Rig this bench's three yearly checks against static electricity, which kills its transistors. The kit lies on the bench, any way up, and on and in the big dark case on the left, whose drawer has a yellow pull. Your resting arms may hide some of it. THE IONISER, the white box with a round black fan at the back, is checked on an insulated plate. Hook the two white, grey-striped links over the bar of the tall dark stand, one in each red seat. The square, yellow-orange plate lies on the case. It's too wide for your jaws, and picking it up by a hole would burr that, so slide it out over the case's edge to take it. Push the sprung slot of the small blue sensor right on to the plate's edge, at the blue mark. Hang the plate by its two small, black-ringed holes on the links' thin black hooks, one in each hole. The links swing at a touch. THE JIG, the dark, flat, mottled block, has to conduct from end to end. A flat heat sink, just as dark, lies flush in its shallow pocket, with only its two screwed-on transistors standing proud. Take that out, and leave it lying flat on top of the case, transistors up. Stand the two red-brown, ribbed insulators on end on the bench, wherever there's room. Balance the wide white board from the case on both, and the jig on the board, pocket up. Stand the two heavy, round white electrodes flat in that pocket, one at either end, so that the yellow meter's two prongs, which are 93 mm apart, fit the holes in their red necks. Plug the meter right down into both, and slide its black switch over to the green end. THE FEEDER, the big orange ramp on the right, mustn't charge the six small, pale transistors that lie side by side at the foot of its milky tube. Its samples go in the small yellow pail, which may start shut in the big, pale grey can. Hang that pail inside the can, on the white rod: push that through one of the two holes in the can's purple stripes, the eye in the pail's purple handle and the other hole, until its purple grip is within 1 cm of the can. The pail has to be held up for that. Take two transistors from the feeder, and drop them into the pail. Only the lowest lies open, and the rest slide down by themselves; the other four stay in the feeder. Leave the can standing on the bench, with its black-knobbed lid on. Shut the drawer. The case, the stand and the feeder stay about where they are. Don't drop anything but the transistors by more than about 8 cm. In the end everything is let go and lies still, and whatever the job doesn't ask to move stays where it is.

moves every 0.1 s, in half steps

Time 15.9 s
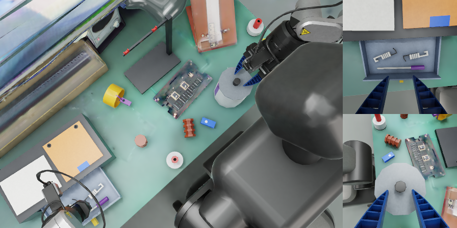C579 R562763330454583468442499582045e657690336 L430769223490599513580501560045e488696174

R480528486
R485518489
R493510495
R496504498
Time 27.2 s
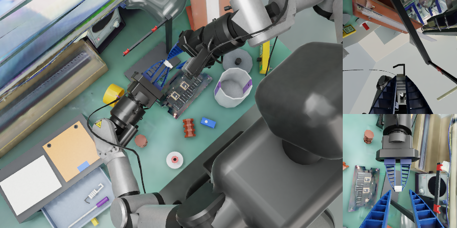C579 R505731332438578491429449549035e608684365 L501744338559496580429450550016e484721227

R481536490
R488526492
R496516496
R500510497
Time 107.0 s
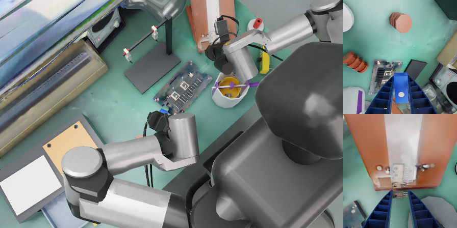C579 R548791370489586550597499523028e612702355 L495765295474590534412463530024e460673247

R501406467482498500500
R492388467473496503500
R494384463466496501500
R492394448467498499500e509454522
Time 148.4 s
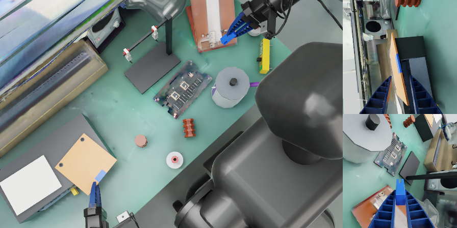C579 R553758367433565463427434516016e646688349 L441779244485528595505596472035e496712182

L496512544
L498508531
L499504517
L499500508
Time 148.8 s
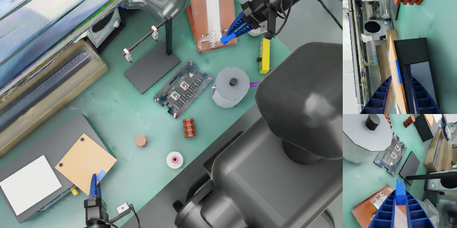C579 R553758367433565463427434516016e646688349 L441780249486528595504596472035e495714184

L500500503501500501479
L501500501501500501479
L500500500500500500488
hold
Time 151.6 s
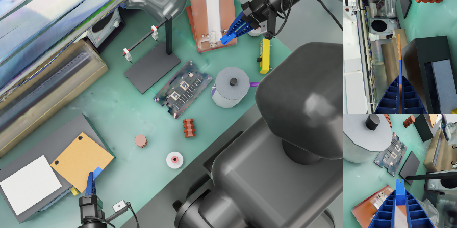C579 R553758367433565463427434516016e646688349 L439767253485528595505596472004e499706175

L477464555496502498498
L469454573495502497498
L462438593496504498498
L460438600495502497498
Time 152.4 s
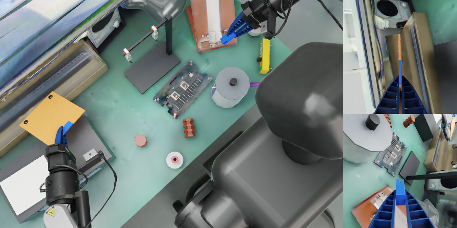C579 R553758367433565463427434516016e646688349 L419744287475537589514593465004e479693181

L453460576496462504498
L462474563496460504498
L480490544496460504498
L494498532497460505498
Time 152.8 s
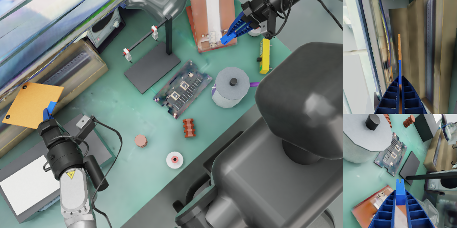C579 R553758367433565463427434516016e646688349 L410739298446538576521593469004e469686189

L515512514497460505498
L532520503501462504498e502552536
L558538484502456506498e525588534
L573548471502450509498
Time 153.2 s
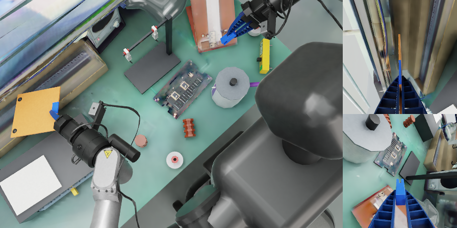C579 R553758367433565463427434516016e646688349 L416743295422533553524594477004e472699197

L596564455504448504498
L602568440505448506498
L603570436505454506498
L599570434505456506498
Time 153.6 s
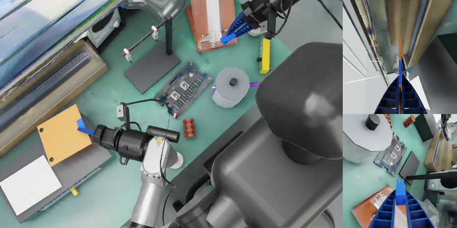C579 R553758367433565463427434516016e646688349 L434755283406525522524597491004e490722206

L587562442505462506498e619570529
L577554448502468506498e619554523
L558544451503472503498
L545534463501478501498
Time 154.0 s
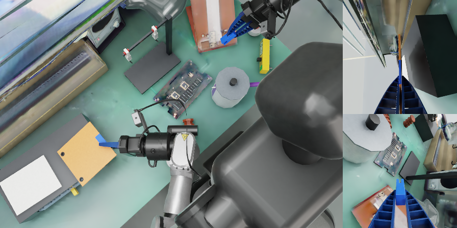C579 R553758367433565463427434516016e646688349 L448765273402521501521598499004e509731211

L527530482500490503498e555514510
L516532491500496500498e548510506
L506528489
L502518496
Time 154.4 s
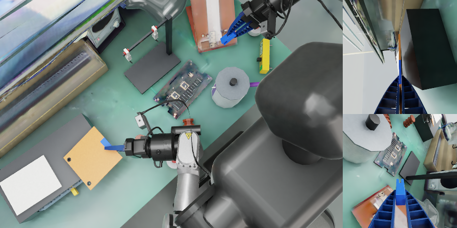C579 R553758367433565463427434516016e646688349 L451771271402521498521598500004e516733213

L503508500
hold
hold
hold
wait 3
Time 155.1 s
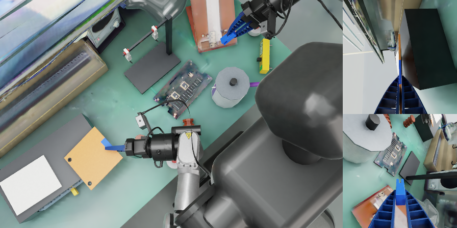C579 R553758367433565463427434516016e646688349 L451771271402521497521598500004e516733213

L500500500500500500540
L500500500500500500540
L500500500500500500540
L500500500500500500531
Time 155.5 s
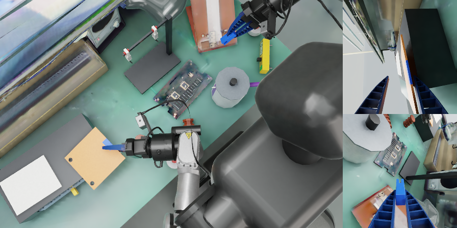C579 R553758367433565463427434516016e646688349 L451771271402521497521598500052e516733213

L500500500500500500517
L500500500500500500506
hold
hold
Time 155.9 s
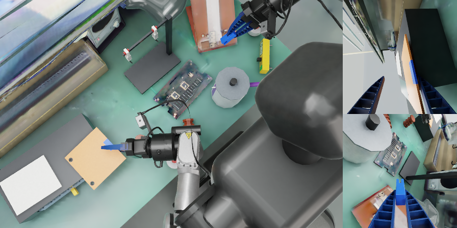C579 R553758367433565463427434516016e646688349 L451771271402521497521598500063e517733213

hold
L516500500
L533500501
L548498500
L552492499
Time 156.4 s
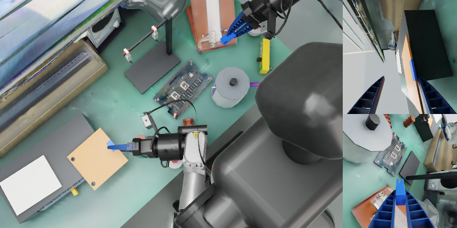C579 R553758367433565463427434516016e646688349 L457770271402520497520598500063e520734213

L545488500497502497500e543500489
L535486501498504494500e541498483
L507488496494508487500
L485490498490514482500
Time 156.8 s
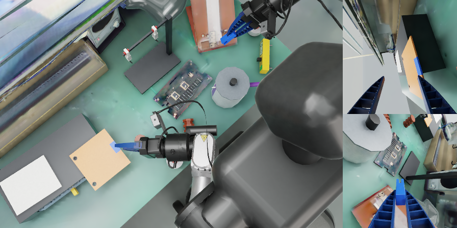C579 R553758367433565463427434516016e646688349 L462767272404527502527596495063e523733209

L458486495483522472500
L442482495478530463500
L447476494485526471500e457474442
L459480493490520480500e469478458
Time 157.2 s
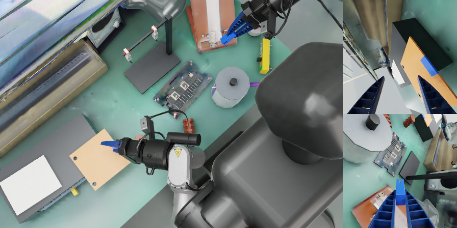C579 R553758367433565463427434516016e646688349 L453765272414549514544586475063e514728197

L468488491491516481500
L466486492491516481500
L474486488498516483475
L478482484505518485475
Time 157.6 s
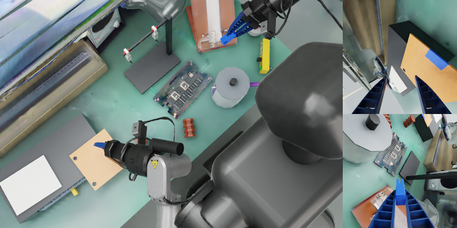C579 R553758367433565463427434516016e646688349 L448763270424561523552578466047e506722190

L482488476504518483486
L480486475502516485500
L486486467508520485500
L490486458512524487500
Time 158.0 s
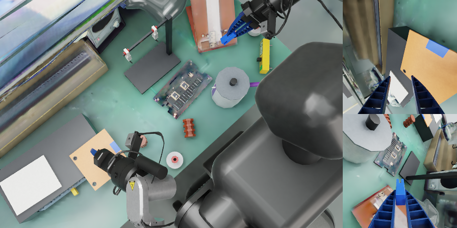C579 R553758367433565463427434516016e646688349 L445760266437568538556574462039e499707176

L492490448512522487500
L495490451512522484500
L496494445509526492500
L495496440507528499500
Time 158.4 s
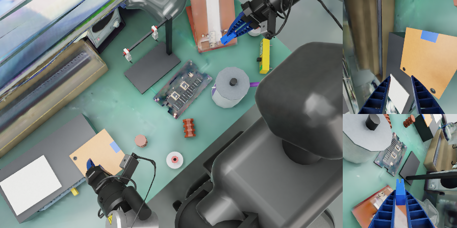C579 R553758367433565463427434516016e646688349 L444758258451567556554574459039e499683163

L501502438507528499500
L499500442508530501500
L500504449507526502500
L500506455507524505500
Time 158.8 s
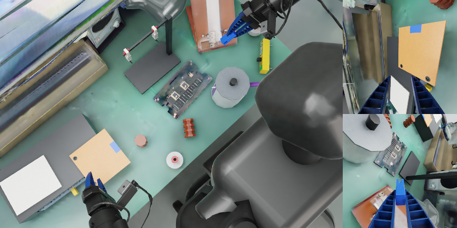C579 R553758367433565463427434516016e646688349 L445757248464562570544577454039e501671160

L501504462507524505500
L500504460507522505500
L502518466514530509500
L503534468520538514500
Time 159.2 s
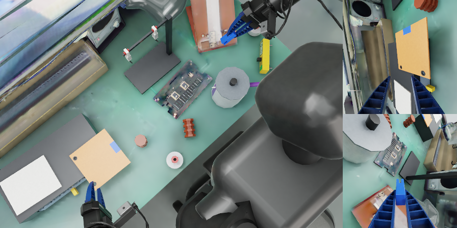C579 R553758367433565463427434516016e646688349 L446760241477553582528584454039e500674160

L500538482519530513500
L496536498515518511500
L498532507516516510500e497578527
L500532506515518508500
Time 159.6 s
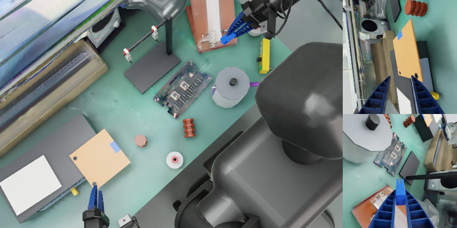C579 R553758367433565463427434516016e646688349 L446767239487541590514591460039e498690165

L498528507514514509500
L497526508512512508500
L501526507511512506500
L499524508509512508500
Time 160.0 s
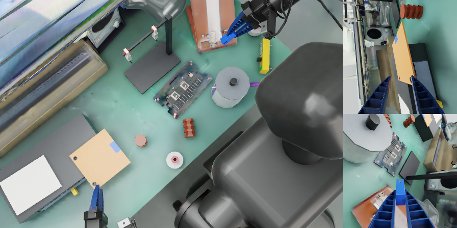C579 R553758367433565463427434516016e646688349 L446772240494533594505594467039e495702174

L499524508511510506500
L499522508511510506500
L498514507505506503500
L496504504
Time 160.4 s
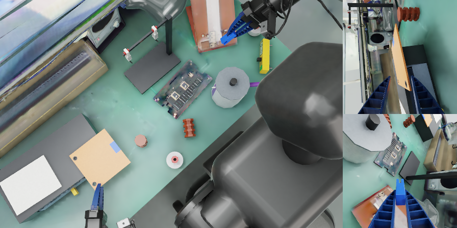C579 R553758367433565463427434516016e646688349 L446776241498528596500596472039e490709183

hold
hold
hold
hold
L506504513500504500500
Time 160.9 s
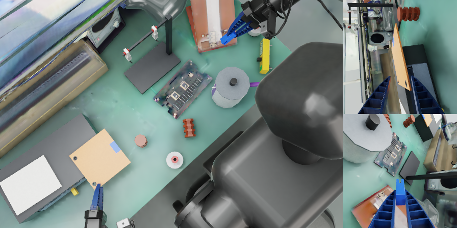C579 R553758367433565463427434516016e646688349 L446776242499528596500596472039e490710184

L510510526499508501500
L510514539499510501500
L511516546499512499500
L509514540499508499500
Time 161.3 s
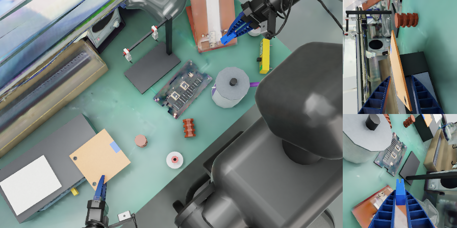C579 R553758367433565463427434516016e646688349 L448779249506529595498596471039e488711188

L505510533500506500500
L506508524
L501506523
L502502511
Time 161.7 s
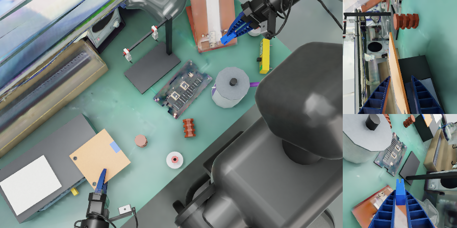C579 R553758367433565463427434516016e646688349 L449781254508529595497596471039e487712190

L501500504
L499500499500498500479
L499500499500498500479
L500498500500500500489
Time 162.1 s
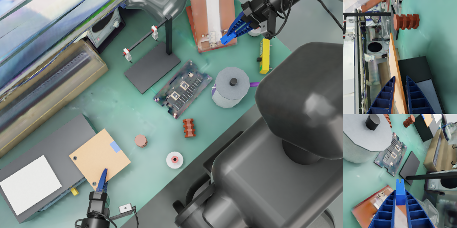C579 R553758367433565463427434516016e646688349 L449781254508529595498596471020e488712190

hold
hold
hold
L499488501500500500481
L500476503500500500481
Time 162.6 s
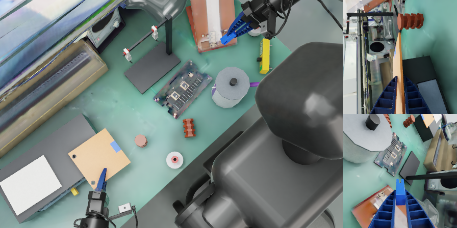C579 R553758367433565463427434516016e646688349 L449778255508528596497596472011e488711188

L500478500497500500489
L501476499497498500492
L500468497496498501493
L500460494497498500495
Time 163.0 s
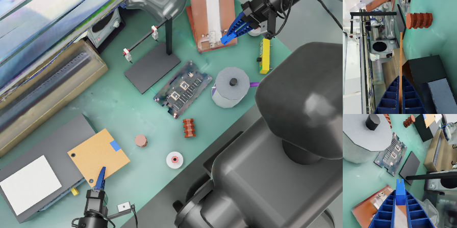C579 R553758367433565463427434516016e646688349 L449771256507529595498596471004e490706181

L500464494e515478471
L501470499e514486480
L500482500
L501494499
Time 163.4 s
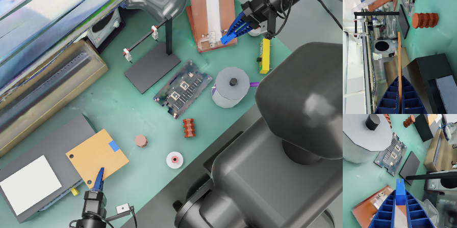C579 R553758367433565463427434516016e646688349 L449766255507529595498596471004e492702176

hold
hold
hold
R492492485498498504490 L513494512502500496498
R483484472498496507490 L530490525503500492498
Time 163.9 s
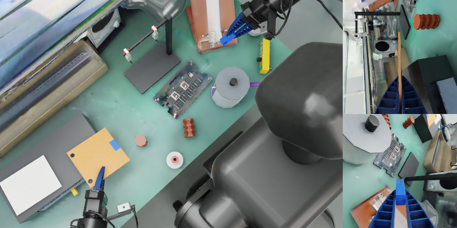C579 R552757365433564463428433515016e647688348 L451765257507529596500596471004e493702175

R466470447498490513490 L558480545507500486498
R455458428497488518490 L579474559510500481498
R444448413496486522490 L598468568514502477498
R442446404496484525490 L605470573514502474498e549520489
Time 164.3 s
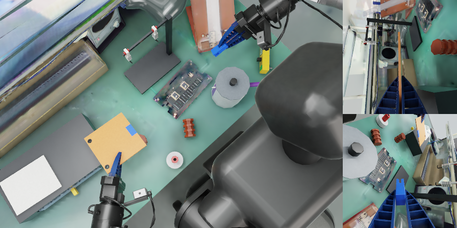C579 R543748351429554455436424510016e648690346 L467760270511520597513597479004e499702172

R442446407497486524490 L607468576513502472498e551526495
R449450415497488521490 L603464577512502474498
R459460429496488517490e490536482 L606464577512502474498
R467468441496490514490e488536484 L609466578512504474498
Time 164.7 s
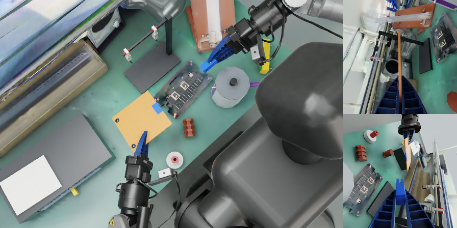C579 R533739335426543448446416507016e646696344 L488753286514510598532594486004e507707172

R473472460498496513490 L602466573513504475498
R479480473499498508490 L593466570511504477498e542540524
R490492485 L579472559510504481498e540536524
R496498493 L563474551509504486498
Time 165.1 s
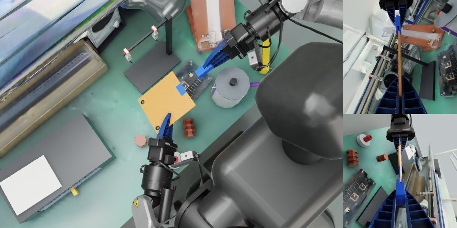C579 R530736330425539447450414506016e646698343 L505747298517500598545589492004e514714176

L545484535506502489498
L534486526505502490498
L519494513
L510496505
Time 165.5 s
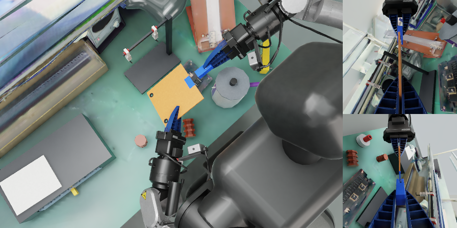C579 R530736330425539447450414507016e645698343 L510745302518497598550586493004e515716178

L504498502
L504498502
L504498502
hold
R495502497
R488506492
R486506491499498501490
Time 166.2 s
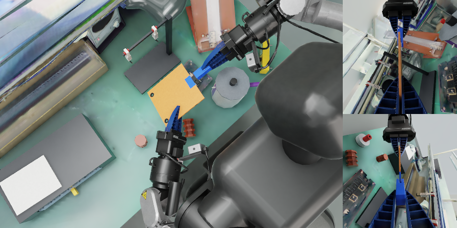C579 R529737329425539446450414507016e645699343 L510745302518497598550586493004e515716178

R489504491
R495504497
hold
hold
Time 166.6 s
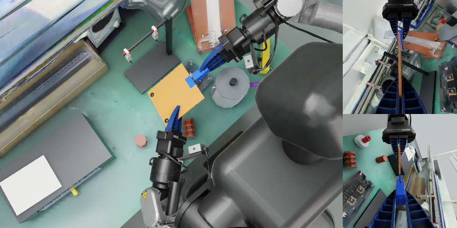C579 R528737328425538446450413507016e644700343 L510745303518497598550586493004e515716178

hold
R497500503501502499490
R497502503504504499490
R497502497
R496506496
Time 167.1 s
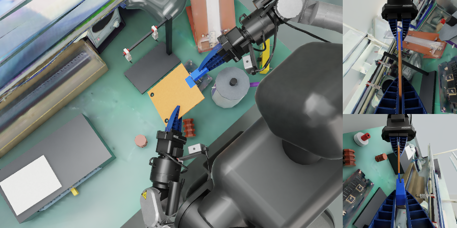C579 R527737328425540447450413506016e644700343 L510745303518497598550586493004e515716178

R493508493
R491504492
R489502494
R489502491
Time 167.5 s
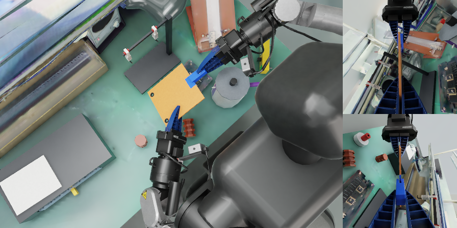C579 R525738327425540447450414506016e643701343 L510745303518497598550586493004e515716178

R489504491
R489502488
R490502485
R490502482 L503496500
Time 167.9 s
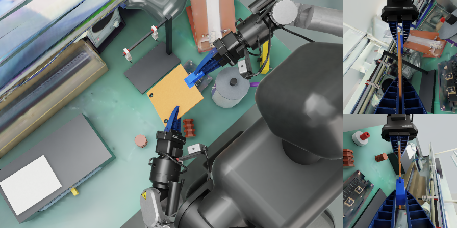C579 R524739326425540448450414506016e642702343 L510745302518498598550586493004e515716178

R493500483 L503496500
R494500487
R495500488
R498498489
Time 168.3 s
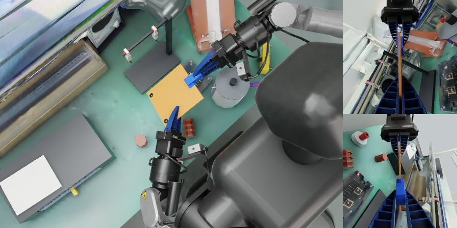C579 R523740325424540448450414506016e641702343 L510745302518498598550586493004e515716178

R498498489 L503496500
R498498489 L504496502
R499498490 L504496502
R499498490 L504496502
R499498490 L504496502
R499498490 L504496502
R499498490 L504496502
R499498490 L504496502
R499498490 L504496502
R499498490 L504496502
R499498490 L504496502
R500498494 L504496502
R501496501 L504496502
L504496502
